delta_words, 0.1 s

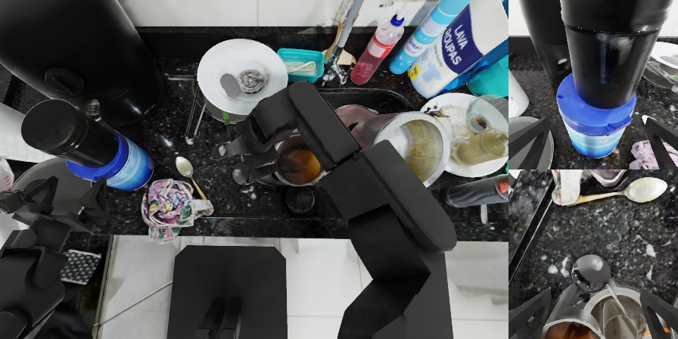R -32 527 165, -37 91 -18, -45 -1 89, 92. L -368 441 92, 2 34 94, 100 -1 -2, 99. Camera 624, -1 97 26, 100 1 0

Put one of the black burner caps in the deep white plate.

R left 4 down 17 near 6 tipnear 1 ccw 2 tipleft 1 open 1
